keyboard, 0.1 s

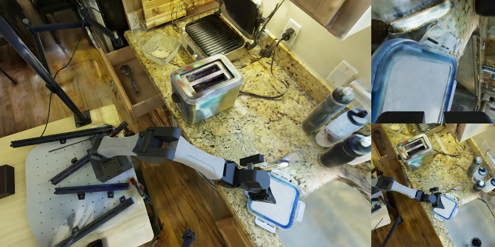R 321 794 90, 82 57 -8, 57 -82 -4, 0. Camera 826, 0 89 46, 100 0 0

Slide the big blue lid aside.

> f2
